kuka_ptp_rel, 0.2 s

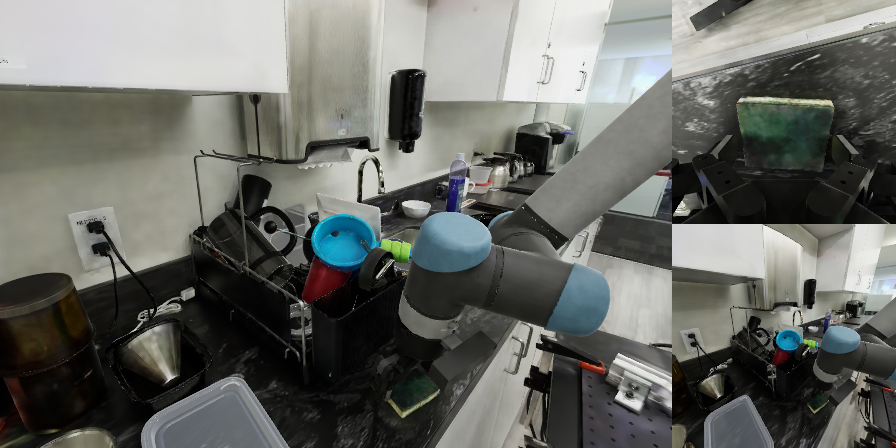R joints -156 -62 117 -153 -103 -143, 477 302 175, 22 -15 -96, 25 96 -10, 85. Camera 282 675 588, 64 -68 -34, -73 -69 0

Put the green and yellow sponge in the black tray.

PTP_REL {A1 -0.70, A2 -0.08, A3 1.06, A4 -2.29, A5 1.53, A6 -0.47}
GRIP(85.0)
